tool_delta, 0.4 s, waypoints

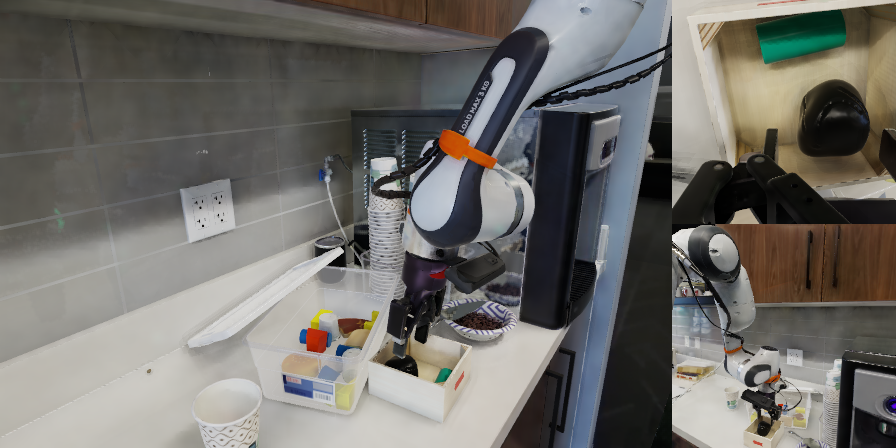R 112 409 634, -15 99 -2, -64 -11 -76, 67. Camera 488, -1 29 96, 100 3 0

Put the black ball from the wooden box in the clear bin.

R497506546497502500501
